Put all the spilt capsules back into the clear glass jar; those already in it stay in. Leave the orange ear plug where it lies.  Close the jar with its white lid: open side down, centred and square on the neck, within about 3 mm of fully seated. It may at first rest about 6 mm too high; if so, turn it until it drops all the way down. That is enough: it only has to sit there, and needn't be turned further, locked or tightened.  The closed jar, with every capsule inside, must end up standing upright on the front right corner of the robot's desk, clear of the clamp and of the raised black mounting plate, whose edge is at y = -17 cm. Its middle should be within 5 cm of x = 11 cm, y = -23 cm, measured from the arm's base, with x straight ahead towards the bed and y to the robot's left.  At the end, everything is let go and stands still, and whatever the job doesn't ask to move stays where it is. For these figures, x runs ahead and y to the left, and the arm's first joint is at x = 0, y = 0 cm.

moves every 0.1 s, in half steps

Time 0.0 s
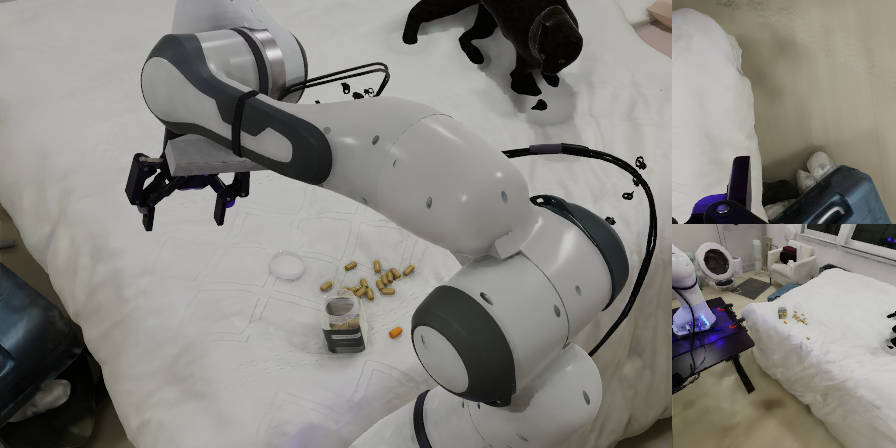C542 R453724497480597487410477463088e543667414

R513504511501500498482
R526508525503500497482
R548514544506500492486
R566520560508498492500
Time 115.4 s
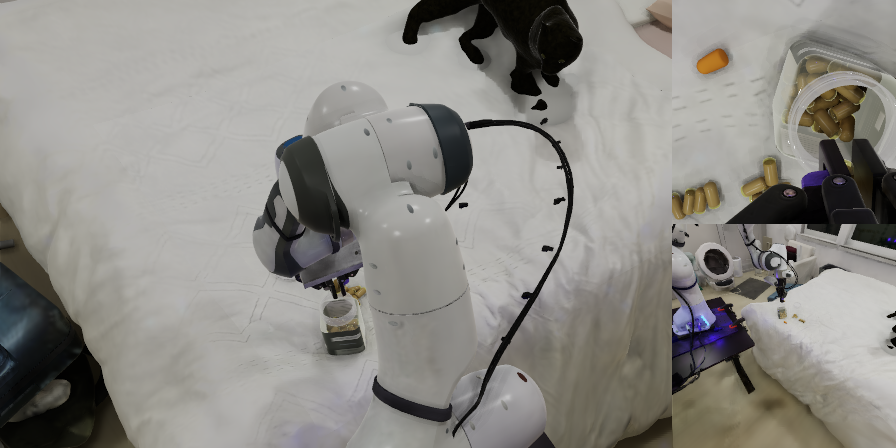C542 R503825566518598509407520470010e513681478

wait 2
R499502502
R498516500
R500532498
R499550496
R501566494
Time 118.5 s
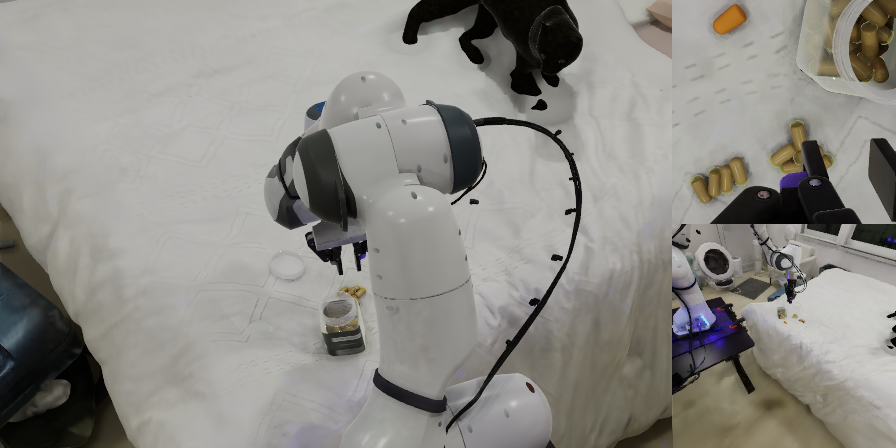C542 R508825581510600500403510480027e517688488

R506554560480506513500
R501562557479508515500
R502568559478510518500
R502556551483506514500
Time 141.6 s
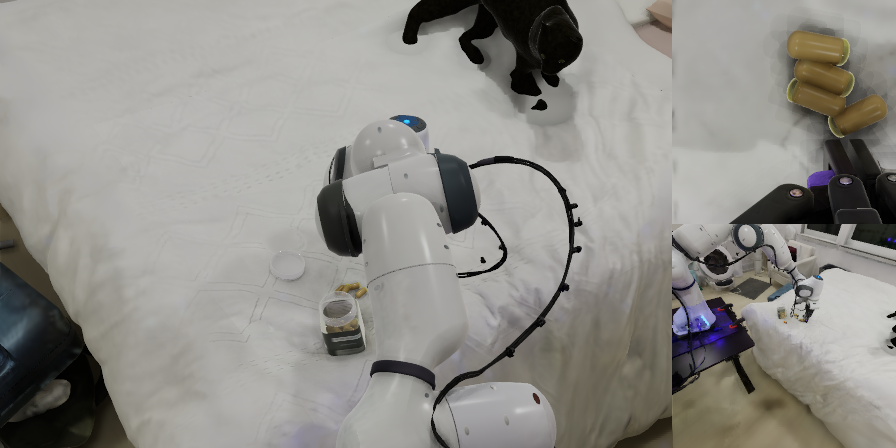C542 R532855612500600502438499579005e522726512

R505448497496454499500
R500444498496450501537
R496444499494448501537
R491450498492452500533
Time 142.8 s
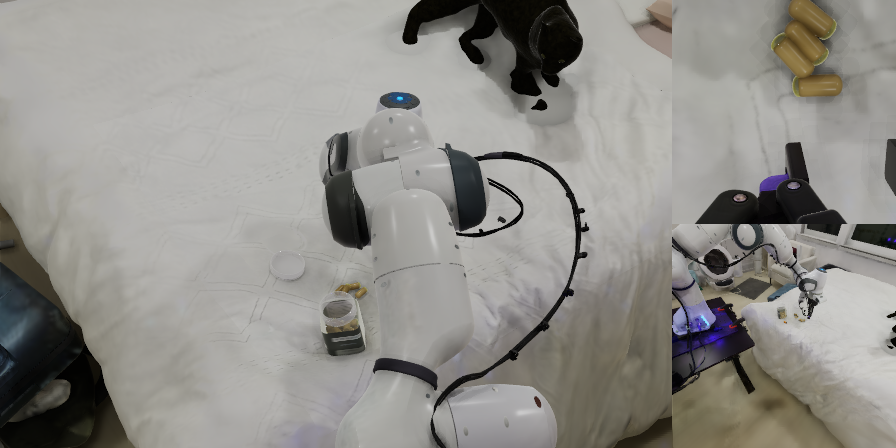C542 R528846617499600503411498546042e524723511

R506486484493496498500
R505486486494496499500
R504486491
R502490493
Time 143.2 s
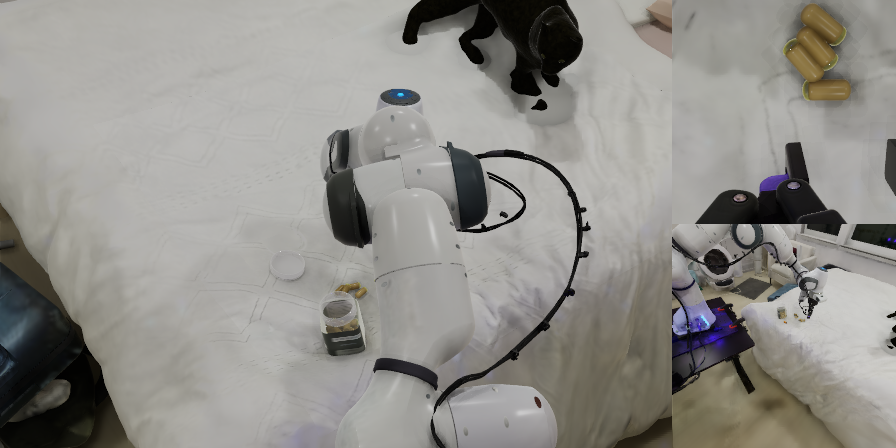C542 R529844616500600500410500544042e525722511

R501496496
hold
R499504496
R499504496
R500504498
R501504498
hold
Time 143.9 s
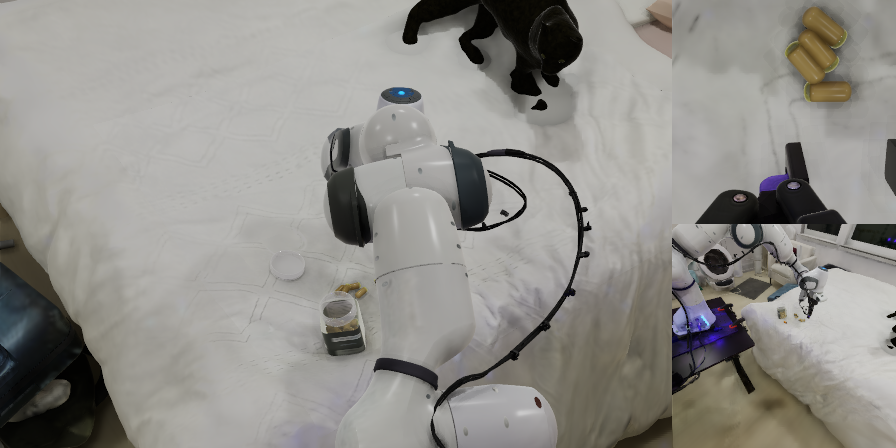C542 R529844615499600499410500544042e525722511

hold
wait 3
R498510499502496500500
R492520494502492500500
R490528492502490500500
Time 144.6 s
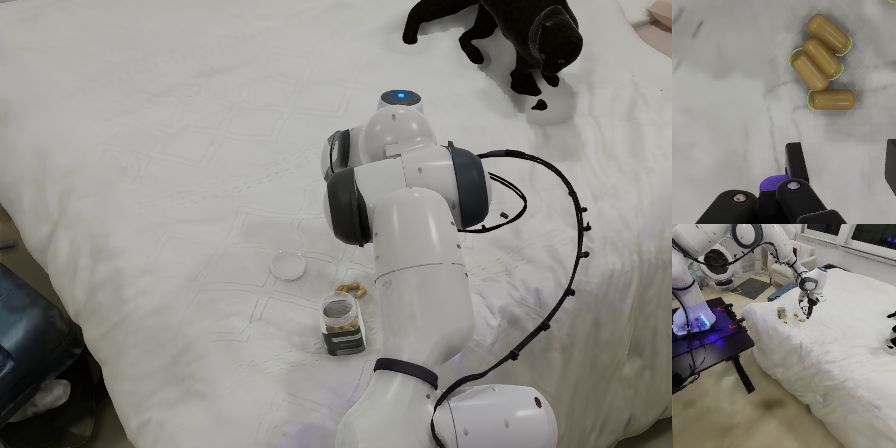C542 R529845614499600499410500543042e525722511

R490530494502492500500
R493530498502492500500
R496528501504494499500
R497524505
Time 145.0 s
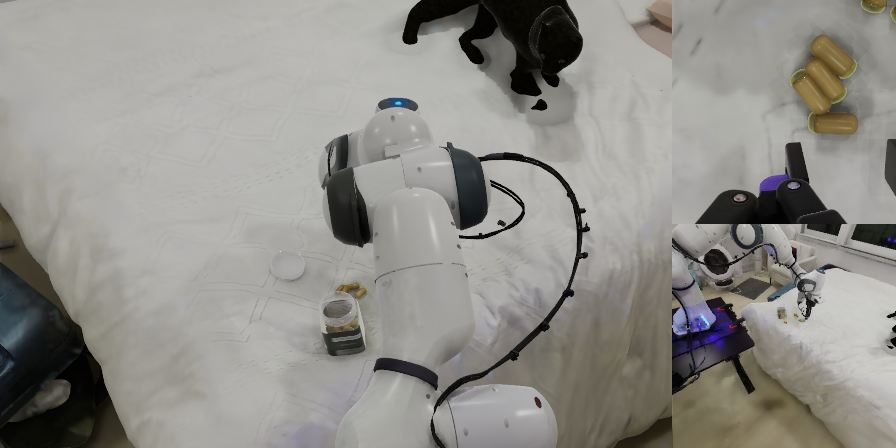C542 R527848612499600498408500539042e525722511

R497524505
R497526505
R497528505
R498526507
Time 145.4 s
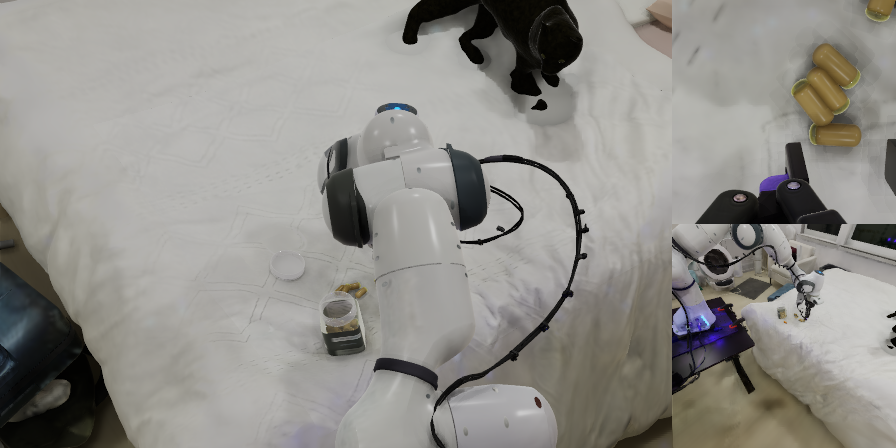C542 R527850611499600498408500539042e525722511

R498520509
R498516511
R500512510
R501510512
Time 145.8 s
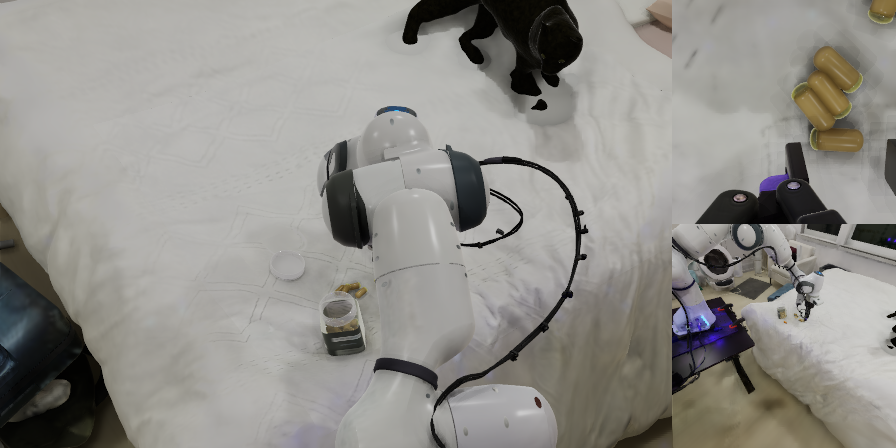C542 R527851611499600499408500539042e524723511

R500510510
R500508508
R498504507
R498502507
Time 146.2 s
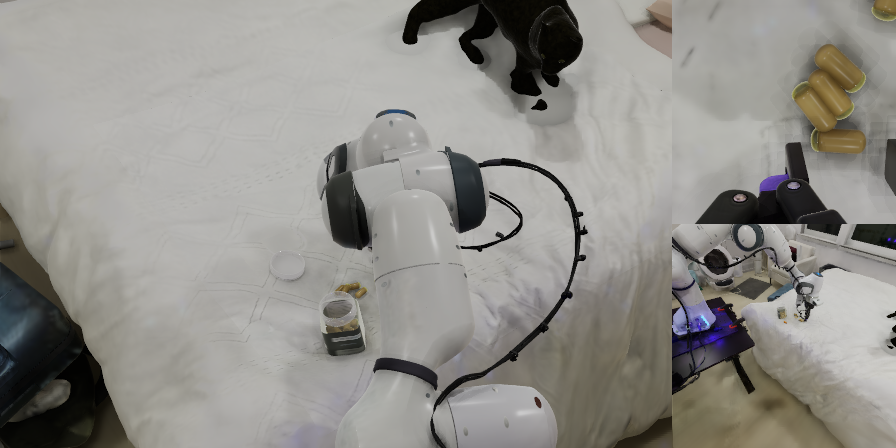C542 R527853612500600500408500538042e524724511

R499498506
R501498506
hold
hold
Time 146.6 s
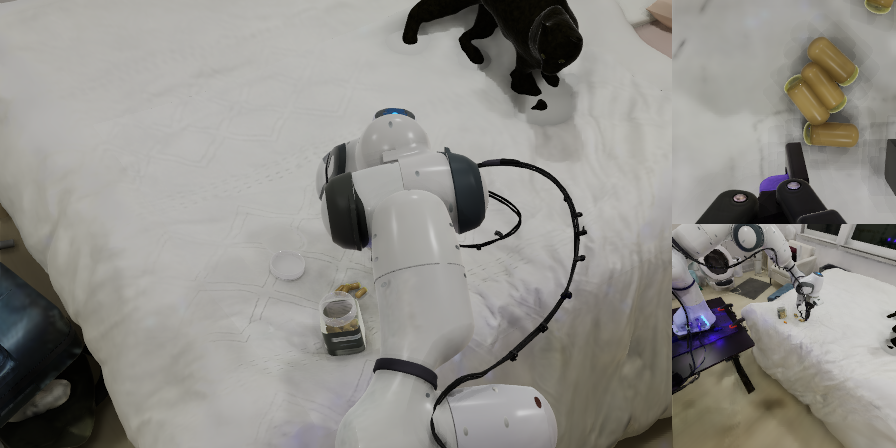C542 R526853613500600501408499538042e524724512

hold
R503500497
hold
hold
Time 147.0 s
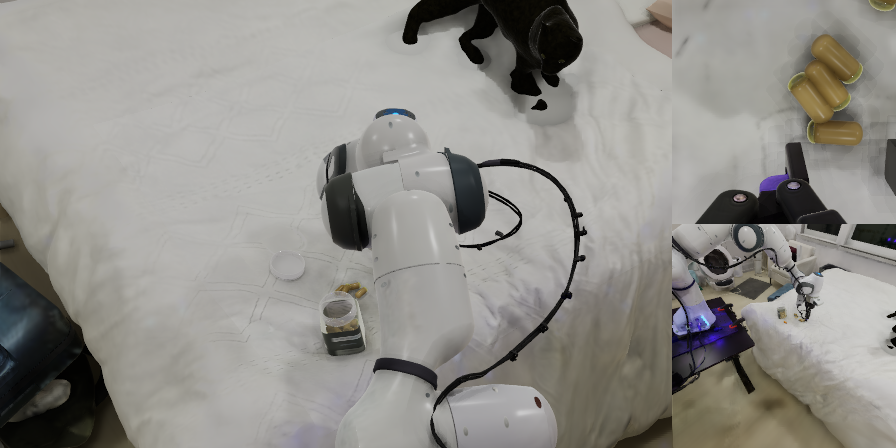C542 R527853613500600500408500538042e524725512

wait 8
R497506497
R497512495
R498518492
R498524492
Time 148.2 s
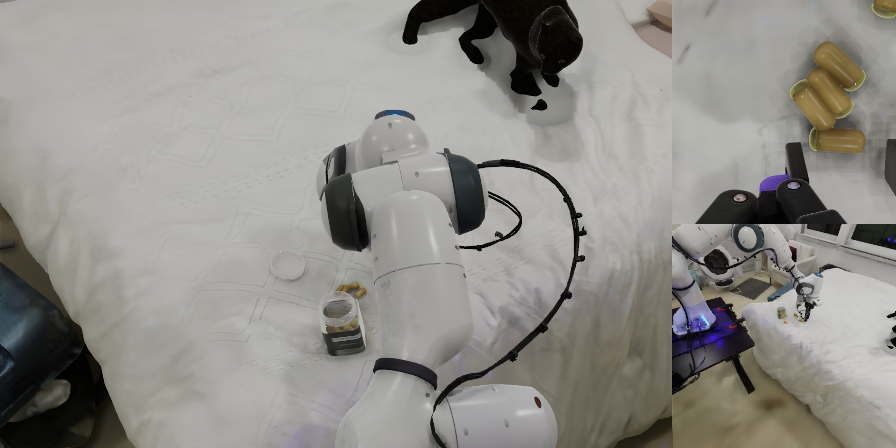C542 R527854612500600499408500538042e524725512

R499522494
R499518496
R498512500
R497506503
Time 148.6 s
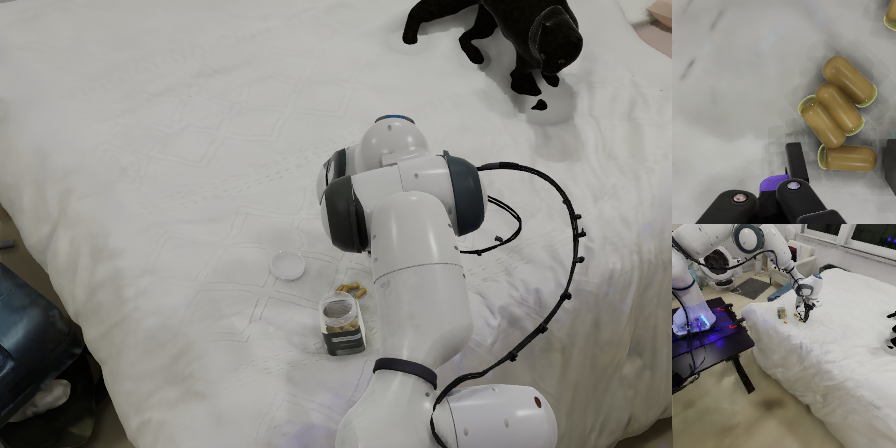C542 R527856610500600498408501538042e524726512

R497504505502500501460
R497504505502500501460
R499506504502500500462
R500506502502500500472
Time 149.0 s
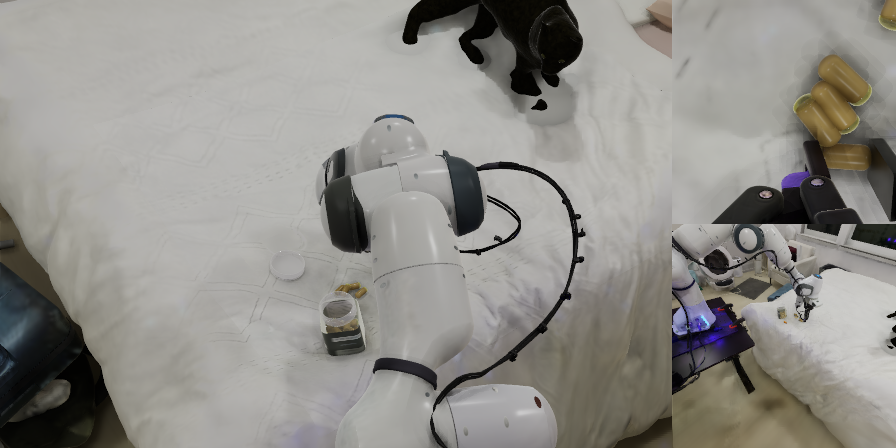C542 R527856611500600498408501538025e524726512

R500508502502500500475
R500508502502500500475
R501488506502500500475
R500470510
R497430505503500497490
R493392498503498495490
R484356475504496493490
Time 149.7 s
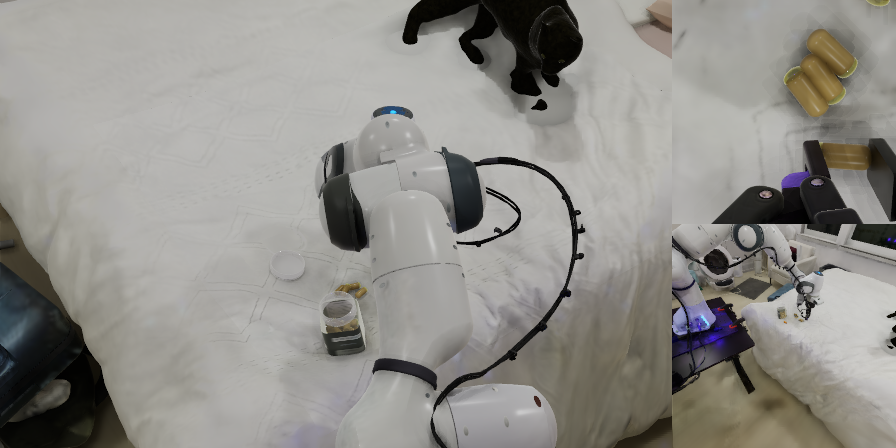C542 R526850614501600502407500537025e523723511

R479336445502496491490
R485370436498498492490
R475390403498498490490
R466408376499496488490
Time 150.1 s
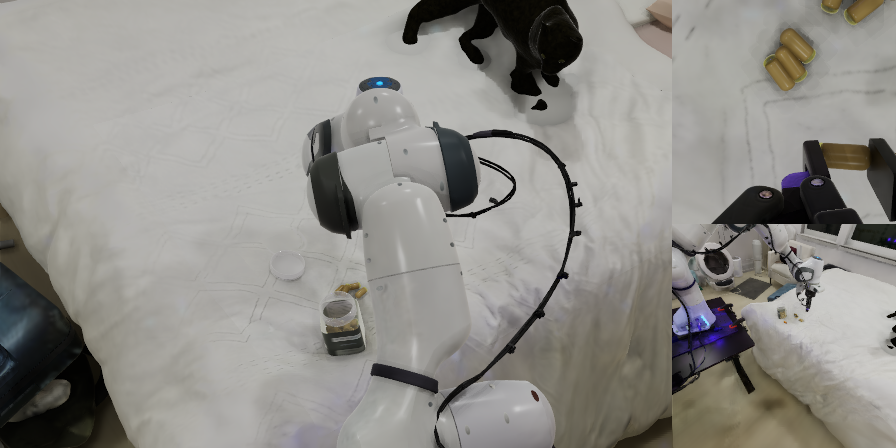C542 R522832610504600505406502535025e519708504

R459434364499496486490
R452452361501498487490
R453466365502498489490
R472474393501500494490
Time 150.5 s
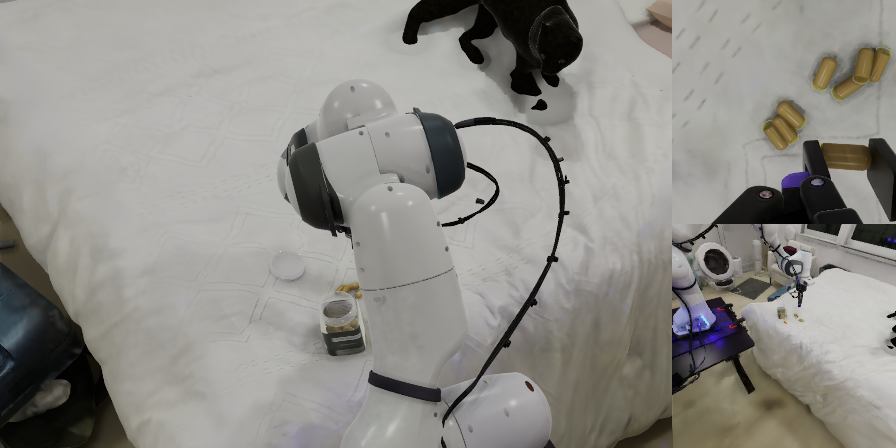C542 R514828596510599505406507533025e513697495

R475476397501500494490
R476476399502498493490
R470476394504498493490
R472476408503498495490
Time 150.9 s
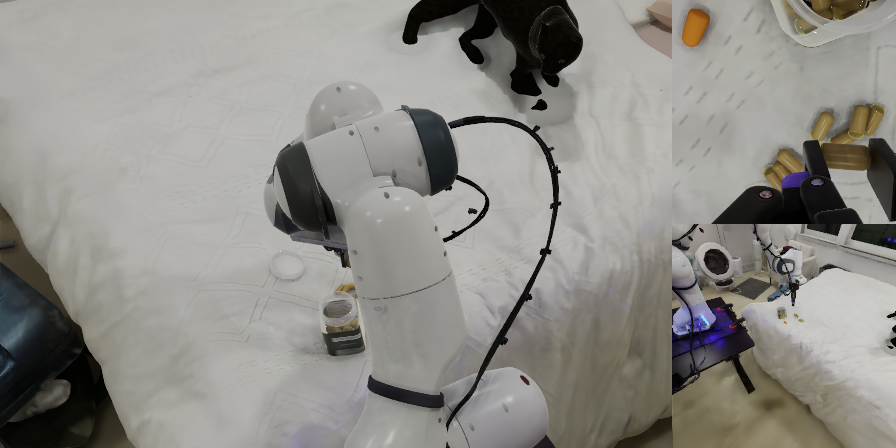C542 R509828585513599507406510532025e510692489

R473476412503498495490
R477476421
R482476426501500496490
R484476432
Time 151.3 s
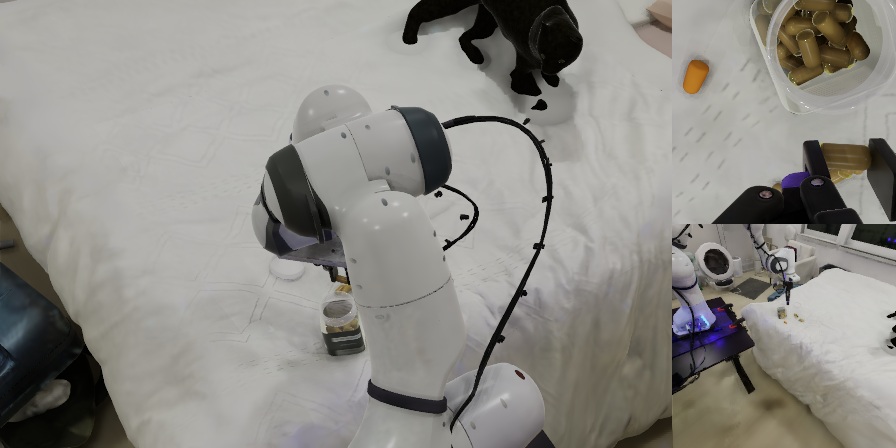C542 R505828577515599508406512531025e508688485

R486476442501500498490
R490478451
R494478456501500498490
R496478458
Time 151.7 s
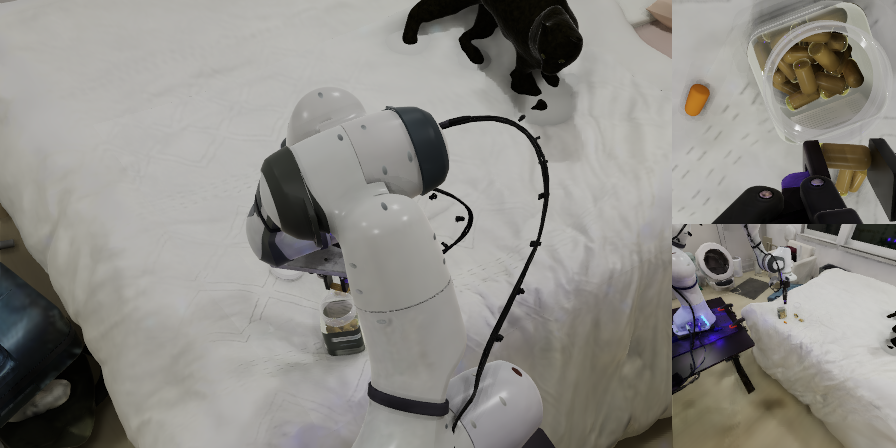C542 R503828573516598508406513530025e507686482

R495478460
R492480459501498498490
R493480461
R496480464
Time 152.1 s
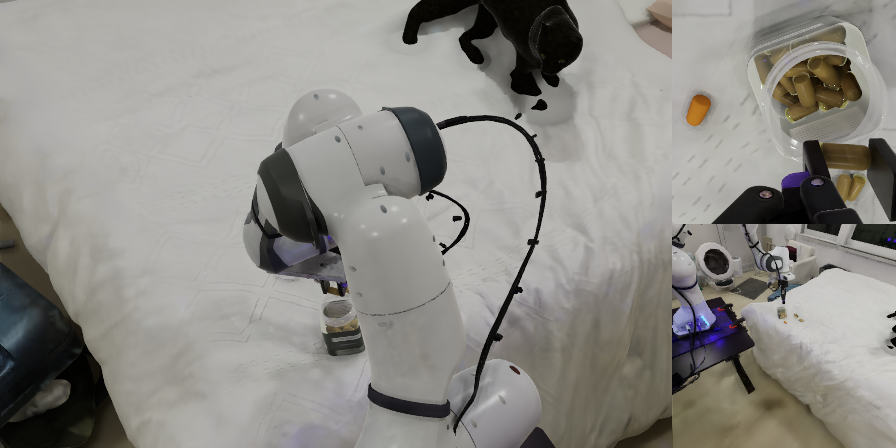C542 R502828570517598509406514530025e506685480

R499480469
R502478475
R503478477
R503478479
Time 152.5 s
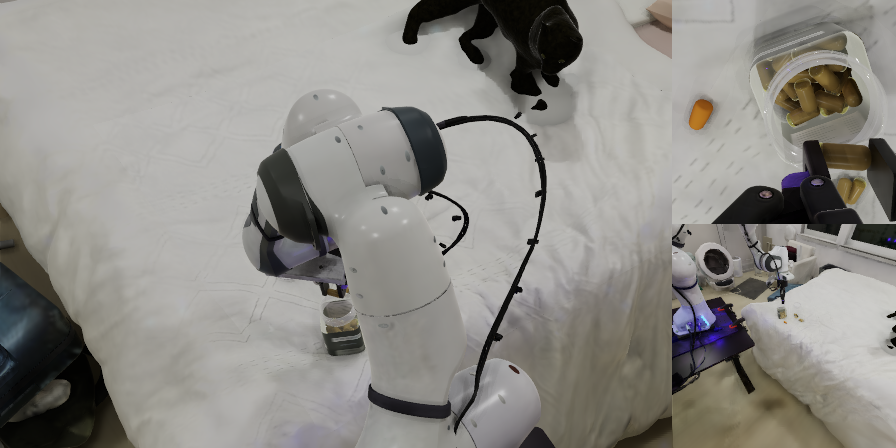C542 R502827569517598509406514530025e506684479

R501482479
R500486484
R500492490
hold
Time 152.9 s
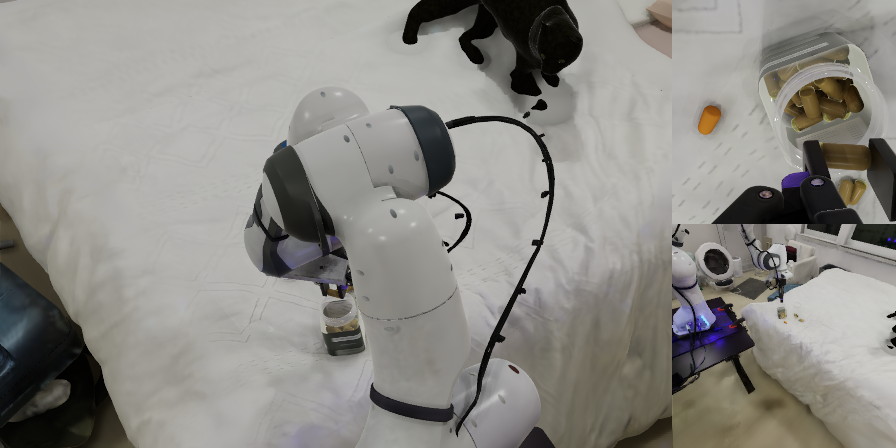C542 R502825566517598509405513530025e508682477

hold
R501504504
R499504506
R499504506
R499504506
R499504506
R499504506
R499504506
R499504506
R499504506
R499504504
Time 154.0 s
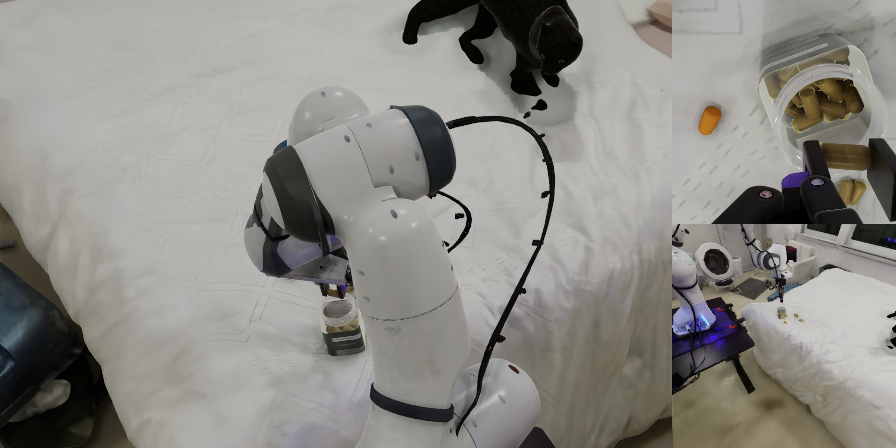C542 R502825566517598509405514530025e508682477

R501504504
hold
hold
hold
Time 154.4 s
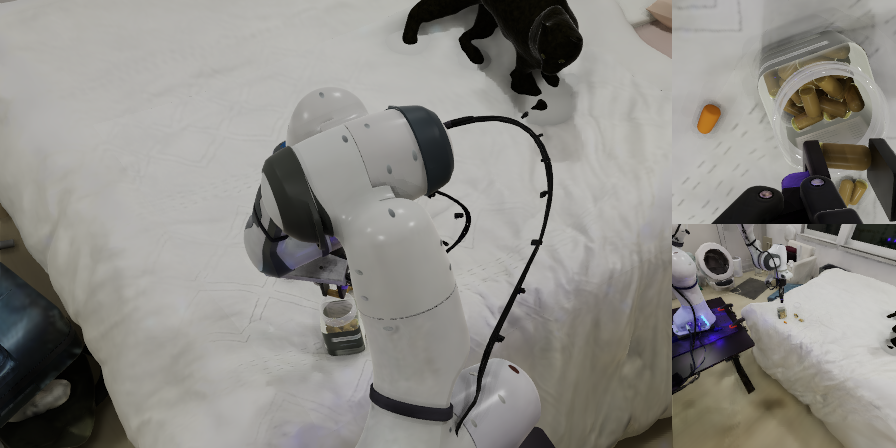C542 R502826567517598509406514530025e507683478

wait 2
R499512496
R501524494
R501534494
R501540494
R497530495501502504514
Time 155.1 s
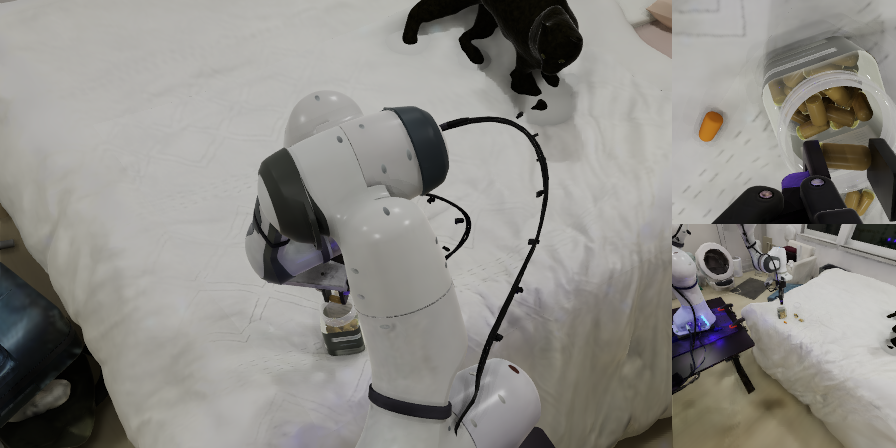C542 R503829566518598509406515529025e506684479

R495520495501502504510
R493510498501502504510
R491504498
R491502498
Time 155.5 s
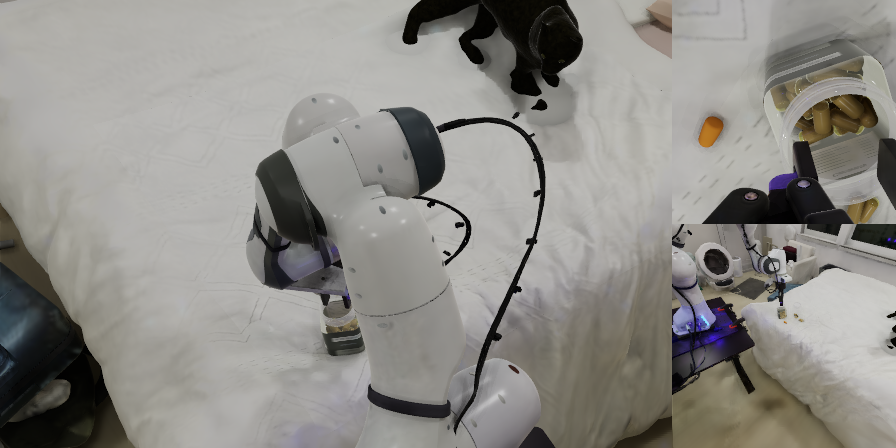C542 R503831566519598509406515530035e506685480

R491502498
R493502498
R497502497
hold
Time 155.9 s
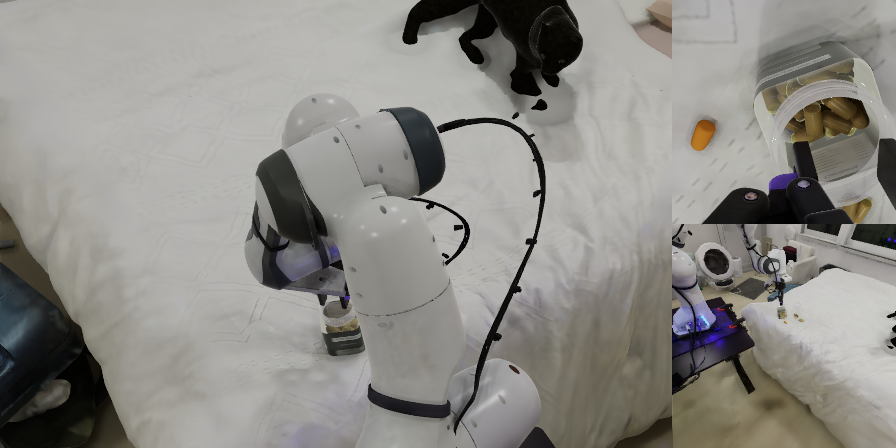C542 R502831566517598509406514530035e506685480

hold
hold
R500482498
R498462500
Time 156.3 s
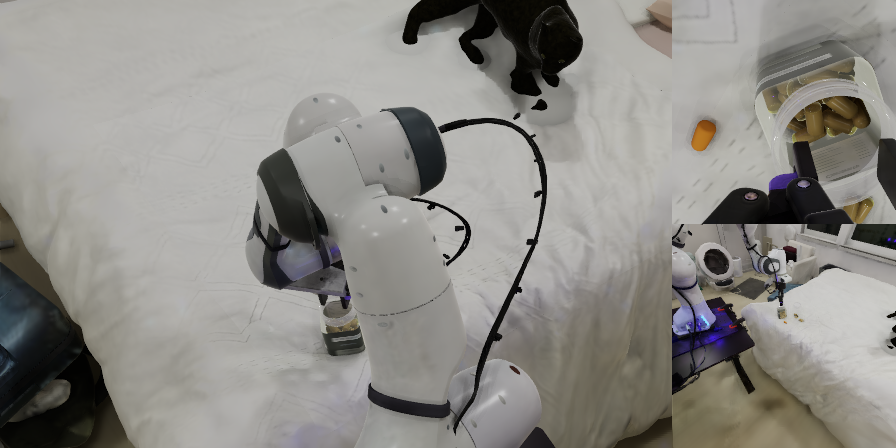C542 R502831566517598509406513531035e506685480

R505440513500504502507
R512422526499510502507
R533438544497524505500
R547460559496534507500
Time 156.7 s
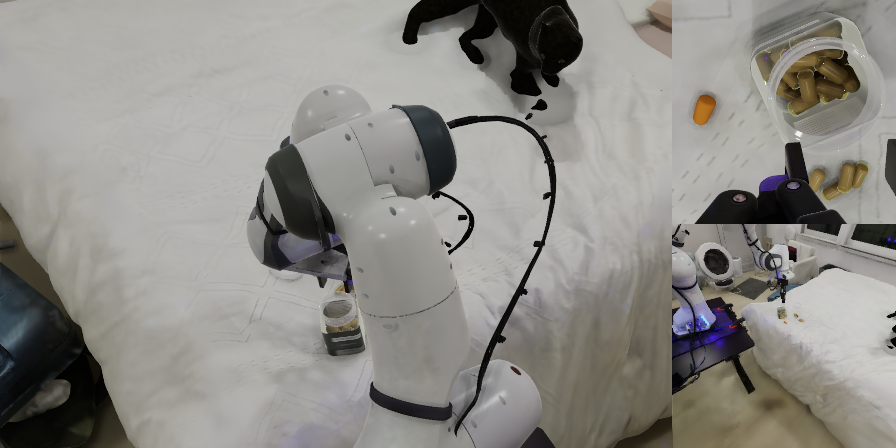C542 R502825570515598510407511535042e508683479

R545482549495530505500
R546502555495534505500
R544516562493538506500
R531518554493532504500
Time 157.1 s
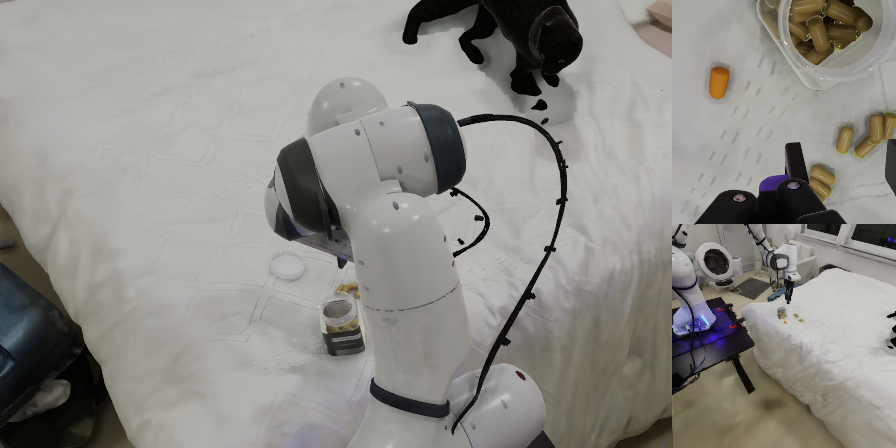C542 R511823579511599507415506553042e512685483

R533528562493534504500
R535534568493538506500
R526528556495532505500
R529538559495534505500
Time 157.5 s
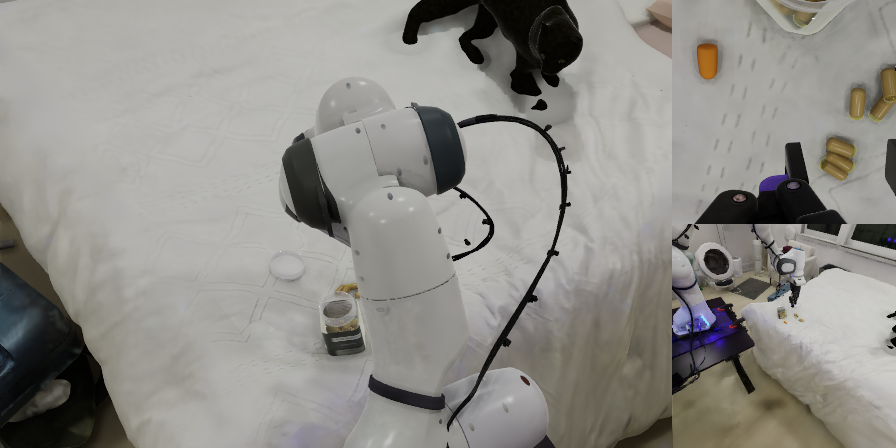C542 R517826587508600505426503567042e513691490

R529546561493540506500
R520538551493532506500
R523546552493534506500
R520550551495534505500
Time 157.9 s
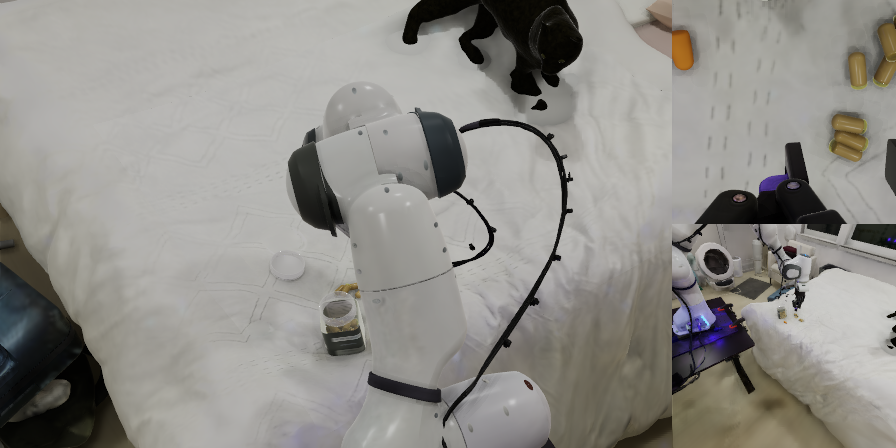C542 R522832593505600503439501579042e514698496

R517548547495532505500
R517546543495528505500
R511540538495524505500
R508532533495520505500
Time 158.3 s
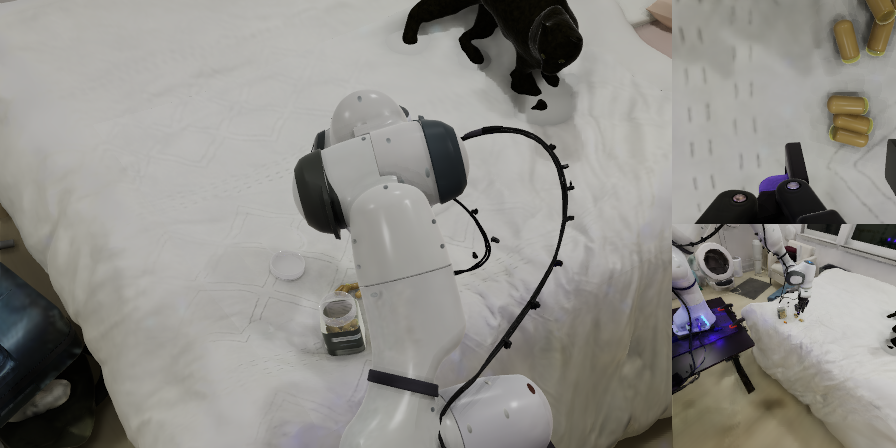C542 R525838598503600503449499586042e515704501

R505526530495518503500
R502520524495514503500
R498514519494510501500
R498514517494510501500
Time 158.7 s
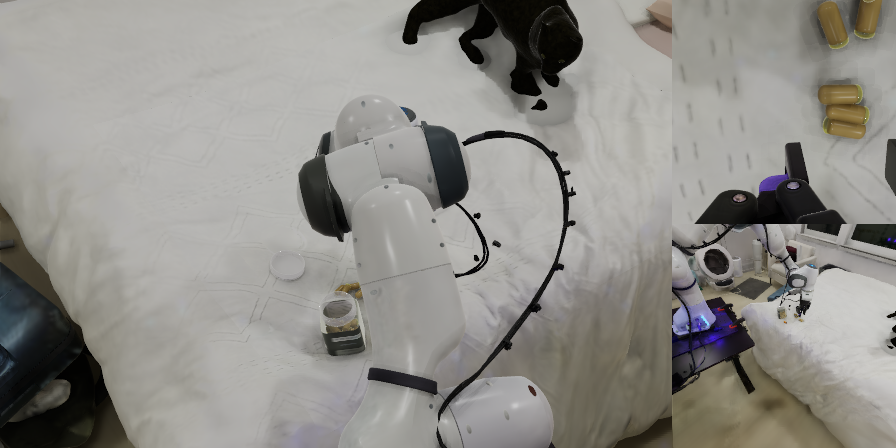C542 R527842601501600502456499590042e516708504

R498514517494510501500
R500514516495510503500
R501514514495508503500
R498510511494506501500
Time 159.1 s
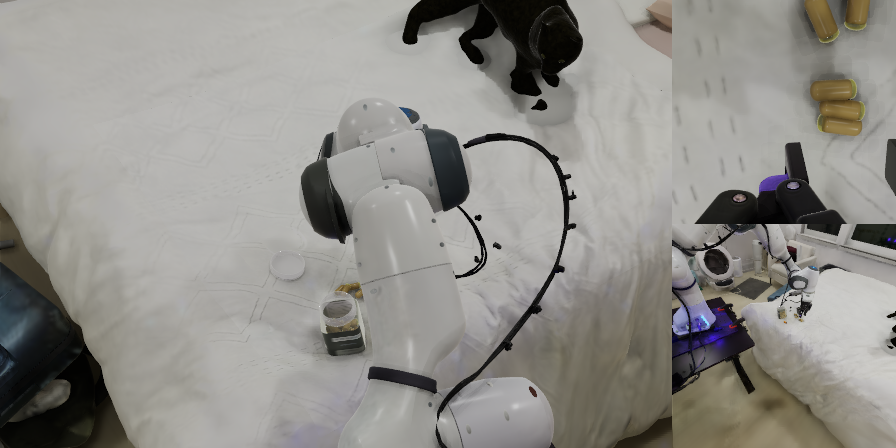C542 R528844603500600502460498592042e517711505

R496504507496504501500
R493502506
R491500504
R493500504
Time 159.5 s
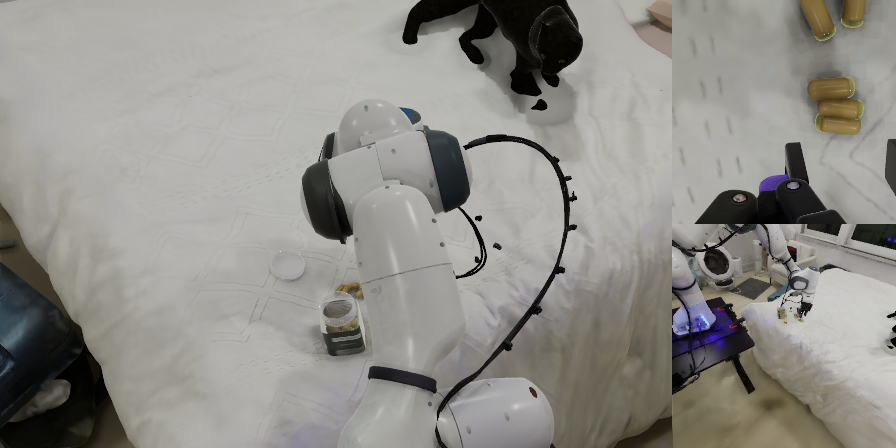C542 R528844603500600502461498592042e517712506

R495500503
hold
hold
hold
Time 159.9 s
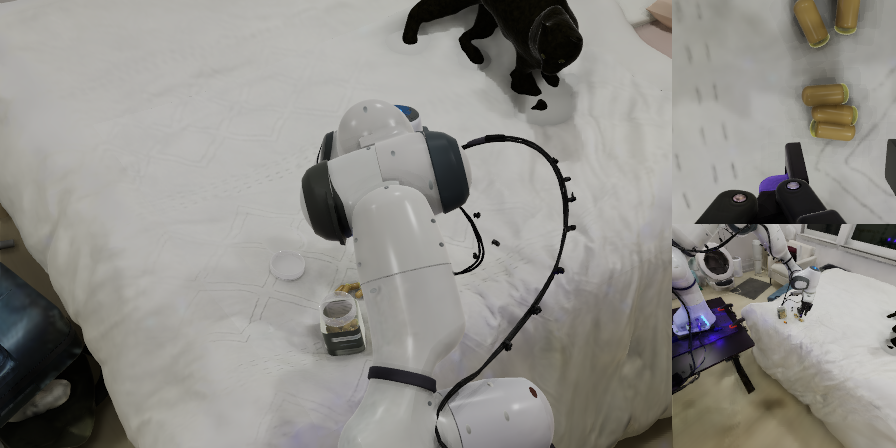C542 R527845604499600500462499592042e517713506

hold
R504498499
R504498499
R504498499
R504498499
hold
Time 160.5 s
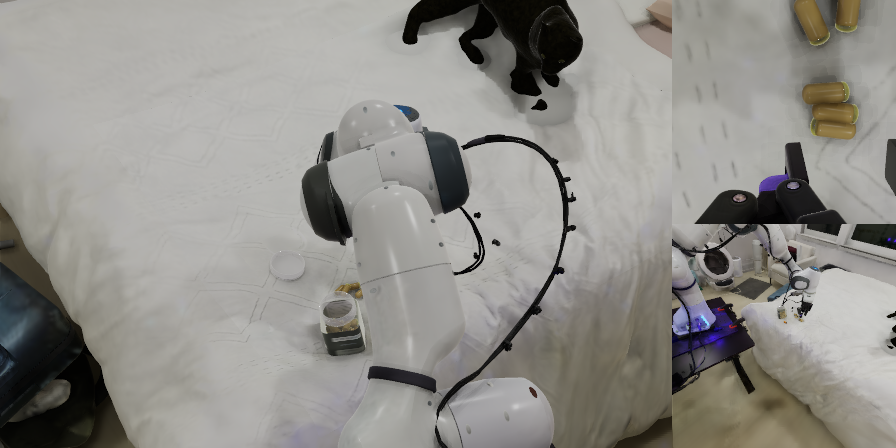C542 R528845604499600500462500592042e517713506

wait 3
R489508496
R480518493500496498500
R473528492
R473532492
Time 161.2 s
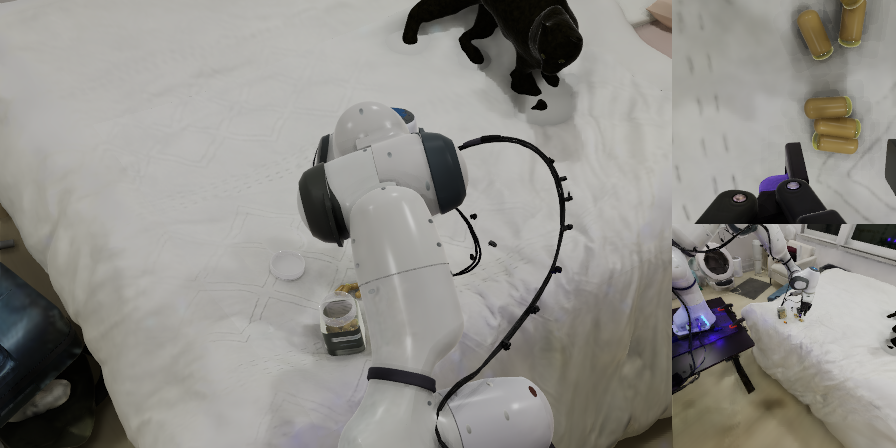C542 R525846603500600499461501592042e516714506

R478532495
R484528500
R489520505
R490518509
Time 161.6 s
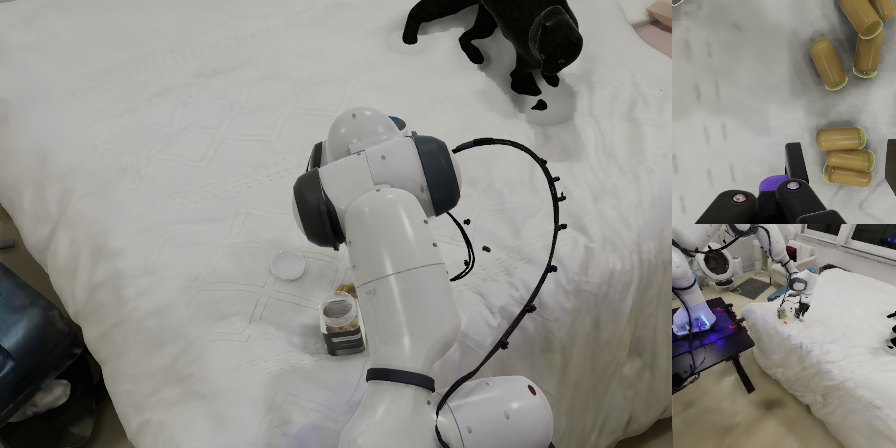C542 R523850601501600497460503592042e515715507

R490520511
R488522511
R486522510
R488518511
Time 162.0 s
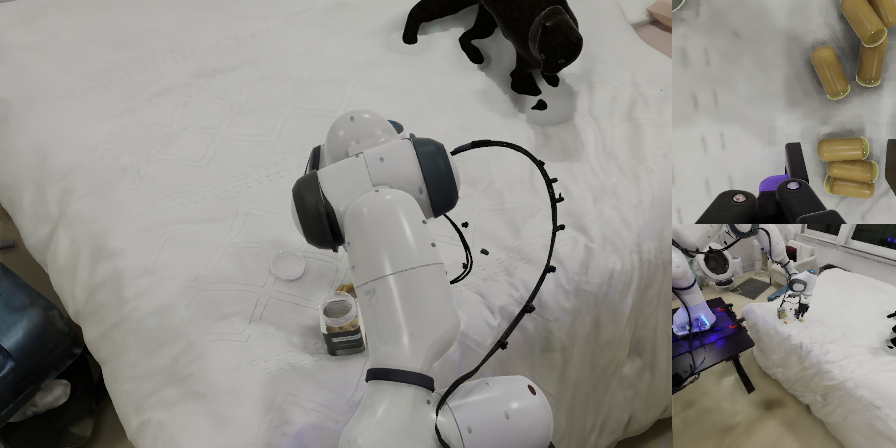C542 R522852601501600497460503592042e514717507

R490512511
R493508512
R495506512
R495506512
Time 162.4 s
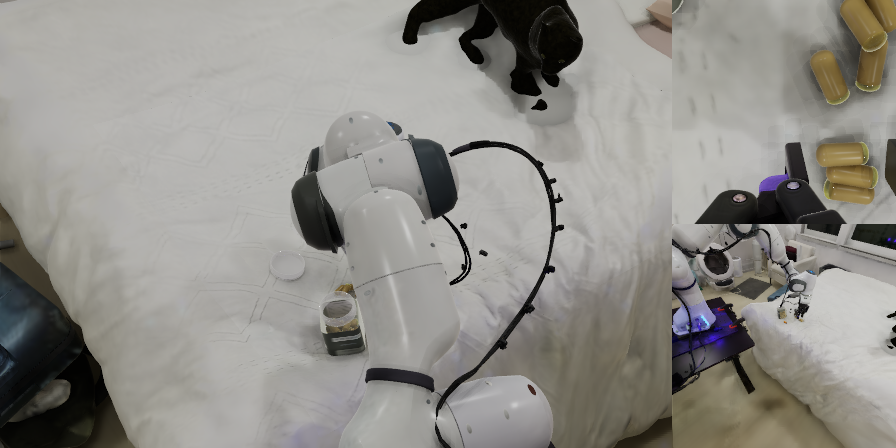C542 R522852601501600497460503592042e514717507

R495506512
R494506508
R495506505
hold
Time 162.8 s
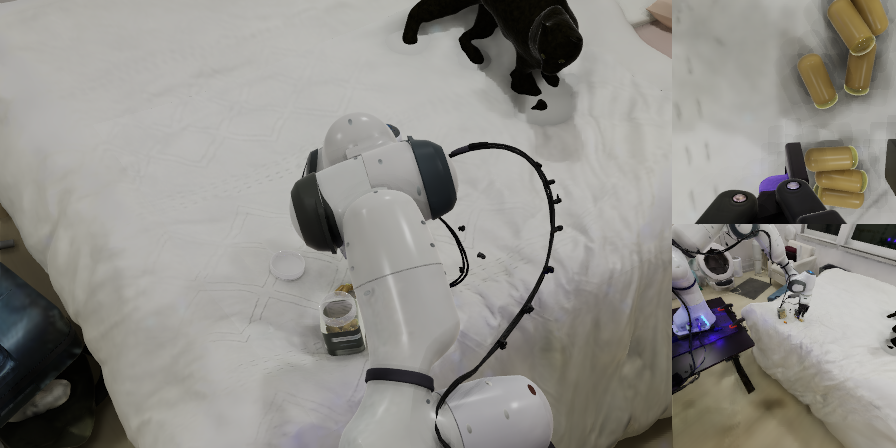C542 R521853602501600500460500592042e514718507

hold
hold
hold
hold
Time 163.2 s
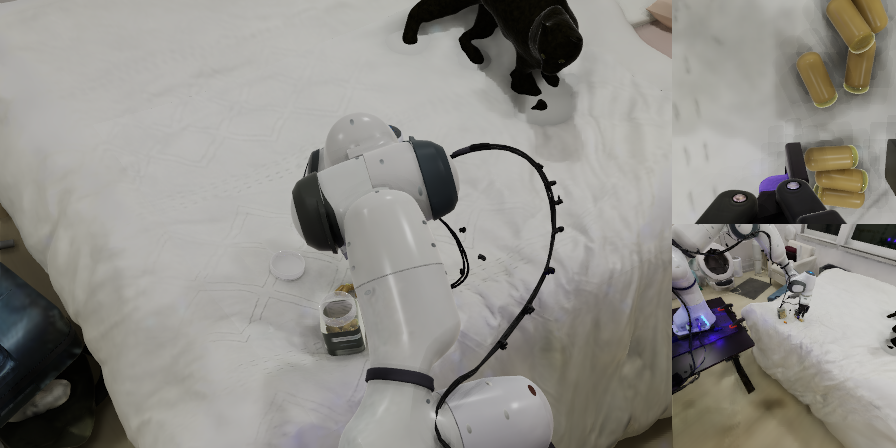C542 R521853602501600500461500592042e514718507

hold
R499504496
R501512494498498500500
R501518494
R502522491
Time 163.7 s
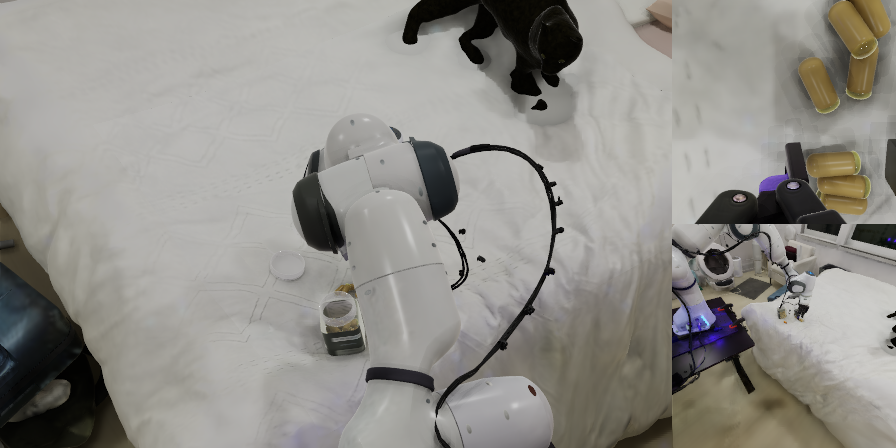C542 R521854602500600500461500592042e514718508

R503520495
R503516497
R502510500
R502506501
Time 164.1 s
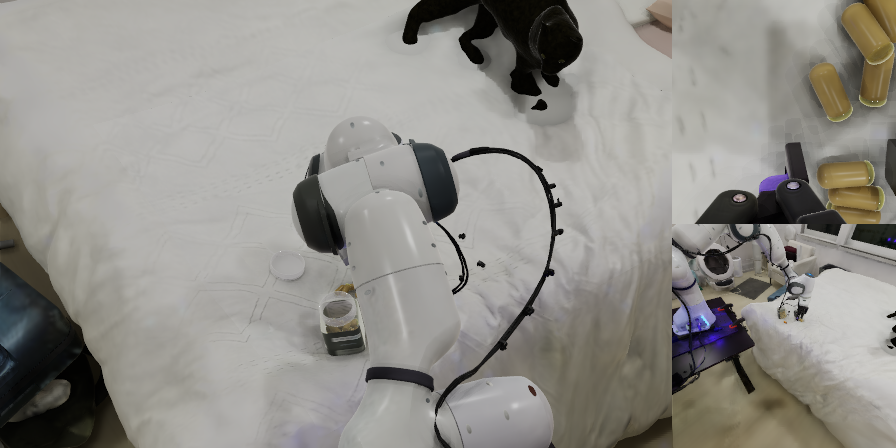C542 R521856601500600499461501592042e514719508

R500502502500496502460
R500502502500496502460
R502502501500496500462
R502504500500498500472
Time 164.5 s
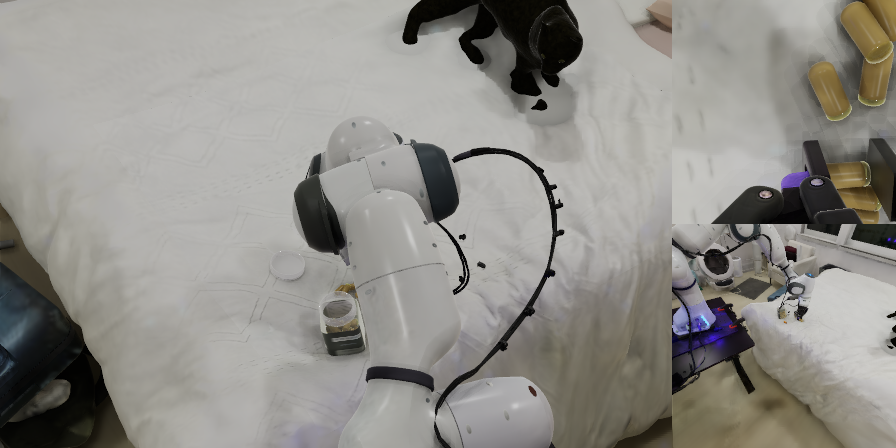C542 R521857601500600499460500592026e515719508

R500504500500498500474
R500502500500498500474
R499484504500500500474
R500466508
